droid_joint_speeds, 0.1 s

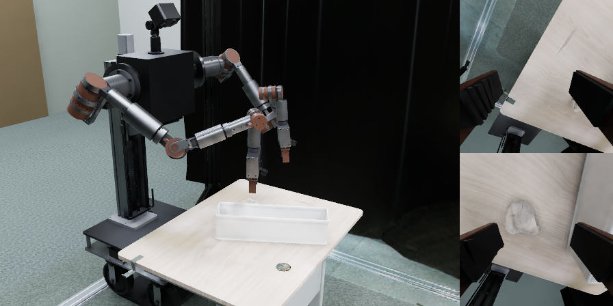R joints -36 97 60 -60 22 109 16, 476 -49 131, 0 0 -100, 46 -89 0, 72. L joints -127 -82 137 -107 -31 119 -102, 472 224 166, 13 0 -99, 53 -84 7, 72. Camera 1332 -1479 874, -53 78 -34, 83 56 0

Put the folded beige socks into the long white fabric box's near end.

[0.13, 0.32, 0.04, 0.86, -0.18, -0.54, -0.14, 0.00, 0.09, 0.31, -0.24, -0.39, -0.14, 0.16, 0.03, 0.00]
